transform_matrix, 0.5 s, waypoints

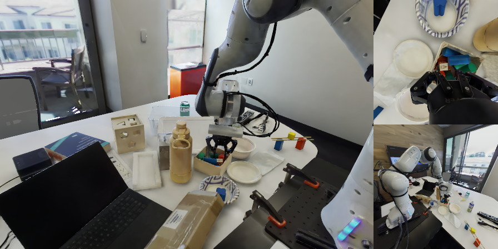R 496 -104 57, -9 12 -99, 79 61 0, 42. Camera 29 524 632, 65 -59 -47, -66 -75 3
matrix: -0.602 0.793 -0.090 0.496 0.784 0.609 0.119 -0.104 0.149 0.001 -0.989 0.057; gripper: 0.042

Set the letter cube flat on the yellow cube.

matrix: -0.604 0.792 -0.092 0.499 0.784 0.611 0.111 -0.106 0.144 -0.005 -0.990 0.045
